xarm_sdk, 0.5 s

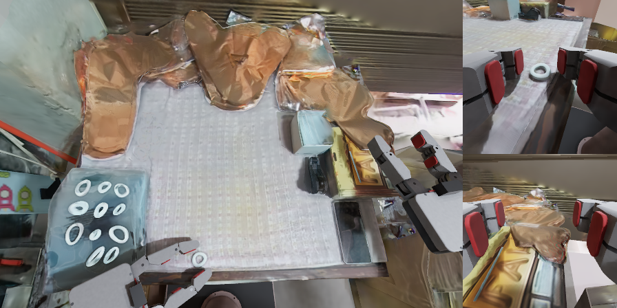R 544 -459 148, 98 11 -19, 11 -99 -3, 106. L 275 50 23, 40 -86 -33, -91 -41 -4, 59. Camera 329 0 623, 36 -6 -93, -4 -100 5
right.set_servo_cartesian([544.5, -458.6, 148.2, -172.0, -79.1, -1.5])
right.set_gripper_position(850)
left.set_servo_cartesian([274.9, 50.4, 22.9, -173.4, -70.8, -72.1])
left.set_gripper_position(469)

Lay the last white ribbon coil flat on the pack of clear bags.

right.set_servo_cartesian([545.1, -459.8, 150.1, -170.2, -78.8, -3.0])
right.set_gripper_position(848)
left.set_servo_cartesian([274.4, 49.1, 19.7, -173.9, -71.1, -71.7])
left.set_gripper_position(253)
